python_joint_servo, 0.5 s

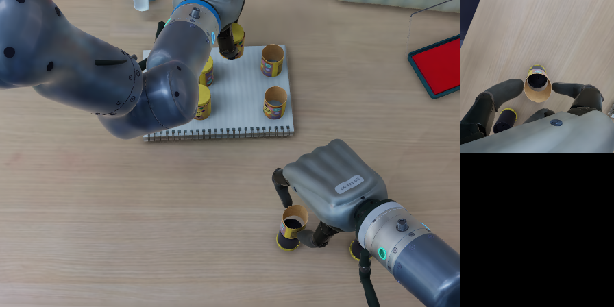R joints 73 -105 -32 -113 -34 100 -27, 258 -85 83, -10 21 -97, 90 44 0, 32, tips 15 55 144, 12 123 145, 1 82 87, -17 76 79, -36 79 73. L joints -98 -106 5 -60 -14 44 39, 509 -7 100, -3 -37 -93, 100 -8 0, 30, tips 12 54 145, 15 120 143, 21 79 98, 37 78 84, 54 84 80. Camera -8 2 879, 41 -1 -91, 0 -100 1
right.servo_j([1.278, -1.829, -0.556, -1.978, -0.590, 1.738, -0.472])
right.gripper.move(0.032)
right.move_thumb(0.015, 0.055, 0.144)
right.move_index(0.012, 0.123, 0.145)
right.move_middle(0.001, 0.082, 0.087)
right.move_ring(-0.017, 0.076, 0.079)
right.move_little(-0.036, 0.079, 0.073)
left.servo_j([-1.717, -1.850, 0.092, -1.053, -0.248, 0.774, 0.675])
left.gripper.move(0.030)
left.move_thumb(0.012, 0.054, 0.145)
left.move_index(0.015, 0.120, 0.143)
left.move_middle(0.021, 0.079, 0.098)
left.move_ring(0.037, 0.078, 0.084)
left.move_little(0.054, 0.084, 0.080)

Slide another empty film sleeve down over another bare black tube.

right.servo_j([1.248, -1.862, -0.567, -1.935, -0.607, 1.754, -0.473])
right.gripper.move(0.030)
left.servo_j([-1.698, -1.902, 0.095, -0.985, -0.233, 0.757, 0.667])
left.gripper.move(0.026)
